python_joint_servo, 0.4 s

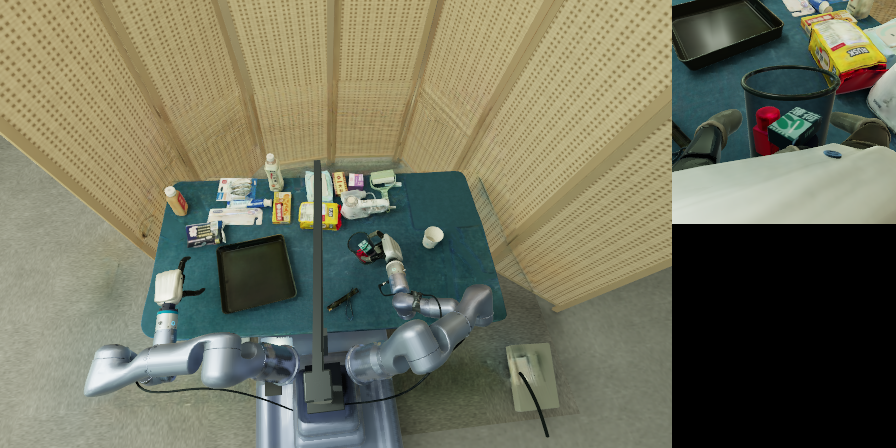R joints 26 -87 27 -113 -34 68 -20, 415 -166 147, 27 79 -56, 95 -33 -1, 81, tips 1 79 140, -6 149 146, -16 79 90, -33 76 77, -52 81 74. L joints 0 -66 -2 -92 87 92 -6, 300 440 214, 63 -48 -61, 78 37 51, 103, tips 3 53 158, 8 145 159, 23 70 97, 37 78 83, 50 83 70. Camera -106 -13 1333, 47 -3 -88, -3 -100 2
right.servo_j([0.456, -1.519, 0.469, -1.977, -0.587, 1.190, -0.357])
right.gripper.move(0.081)
right.move_thumb(0.001, 0.079, 0.140)
right.move_index(-0.006, 0.149, 0.146)
right.move_middle(-0.016, 0.079, 0.090)
right.move_ring(-0.033, 0.076, 0.077)
right.move_little(-0.052, 0.081, 0.074)
left.servo_j([-0.002, -1.156, -0.028, -1.613, 1.527, 1.597, -0.110])
left.gripper.move(0.103)
left.move_thumb(0.003, 0.053, 0.158)
left.move_index(0.008, 0.145, 0.159)
left.move_middle(0.023, 0.070, 0.097)
left.move_ring(0.037, 0.078, 0.083)
left.move_little(0.050, 0.083, 0.070)

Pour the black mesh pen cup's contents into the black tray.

right.servo_j([0.664, -1.475, 0.477, -2.038, -0.395, 1.198, -0.549])
right.gripper.move(0.034)
right.move_thumb(0.001, 0.079, 0.141)
